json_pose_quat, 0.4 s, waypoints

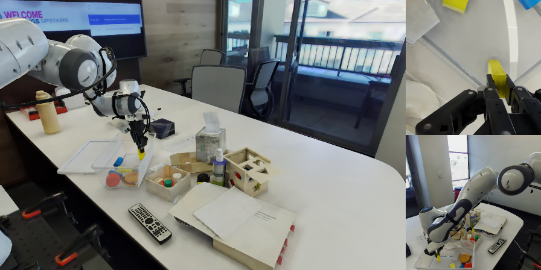R 669 321 58, 3 -3 -100, 15 99 -3, 15. Camera 41 -599 649, 69 58 -43, 64 -77 -1
{"arm": {"position": [0.669, 0.321, 0.058], "rotation": [0.016, 0.076, 0.997, -0.014], "gripper": 0.015}}

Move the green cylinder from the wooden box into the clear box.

{"arm": {"position": [0.660, 0.304, 0.146], "rotation": [0.013, 0.054, 0.998, -0.017], "gripper": 0.039}}
